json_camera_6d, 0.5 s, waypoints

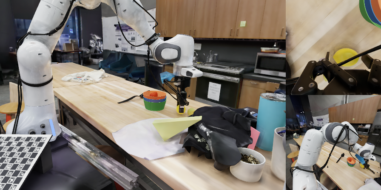R 179 69 960, -2 96 27, 6 -27 96, 81. Camera 344, 1 -96 -27
{"arm": {"position": [0.179, 0.069, 0.960], "rotation": [-0.998, -0.036, 0.049, 0.057, -0.266, 0.962], "gripper": 0.081}}

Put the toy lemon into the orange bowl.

{"arm": {"position": [0.182, 0.068, 0.961], "rotation": [-0.998, -0.033, 0.048, 0.055, -0.266, 0.962], "gripper": 0.080}}
